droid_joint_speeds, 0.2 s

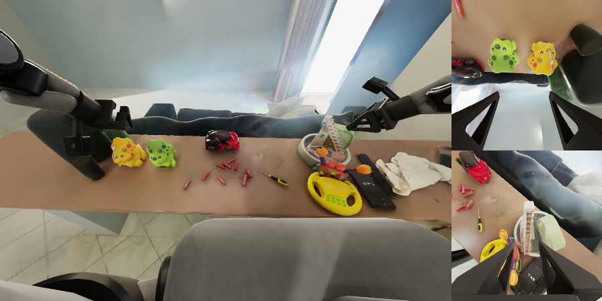R joints -67 98 -62 -111 58 29 -42, 450 -366 207, 45 36 -81, 64 -77 2, 43. L joints -93 91 -81 -105 -75 -54 -10, 408 387 228, 46 2 -89, -3 100 1, 90. Torso joints 709. Base. Camera 64 61 491, 69 -1 -73, 0 -100 0

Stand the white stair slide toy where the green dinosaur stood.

[0.05, -0.02, -0.01, 0.02, 0.00, -0.02, 0.06, 0.51, 0.00, 0.00, 0.00, 0.00, 0.00, 0.00, 0.00, 0.00, 0.000, 0.000, 0.000, 0.00]
